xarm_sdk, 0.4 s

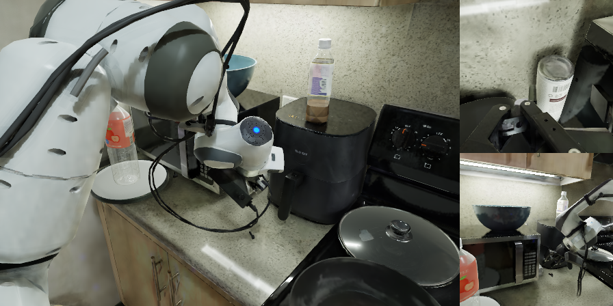R 667 134 87, 48 40 -78, -1 89 45, 61. Camera -13 -332 618, 70 54 -46, 61 -79 0
arm.set_servo_cartesian([666.5, 134.4, 87.4, 149.9, 25.5, 166.3])
arm.set_gripper_position(587)

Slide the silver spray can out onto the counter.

arm.set_servo_cartesian([683.1, 140.6, 75.8, 150.2, 24.3, 165.4])
arm.set_gripper_position(590)
